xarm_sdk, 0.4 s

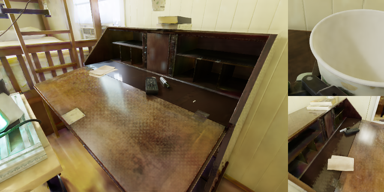R 722 -121 389, 94 16 -30, 17 -99 1, 79. Camera 88 -655 286, 61 63 -48, 72 -70 0
arm.set_servo_cartesian([722.4, -120.9, 389.3, 178.8, -72.6, 10.9])
arm.set_gripper_position(768)

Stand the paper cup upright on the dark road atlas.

arm.set_servo_cartesian([786.5, -142.0, 388.7, 180.4, -71.7, 8.4])
arm.set_gripper_position(769)
